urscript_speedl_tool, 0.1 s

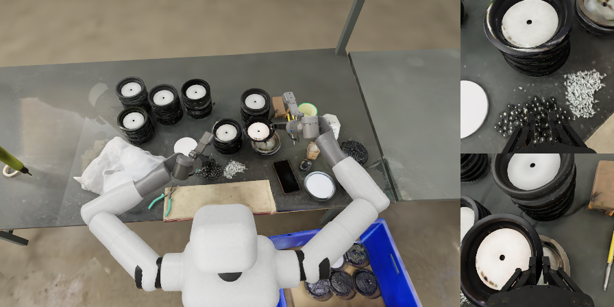R 177 1051 742, -41 73 55, 90 23 36, 9. L -109 1107 603, 32 77 56, 86 1 -51, 19. Camera 1202, -1 87 49, 100 2 0

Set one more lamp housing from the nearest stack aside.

speedl(in_tool([-0.109, 0.104, 0.051, -0.04, 0.00, 0.04]), a=5) # right
rq_move(255) # right
speedl(in_tool([0.000, 0.000, 0.000, 0.00, 0.00, 0.00]), a=5) # left
rq_move(185) # left
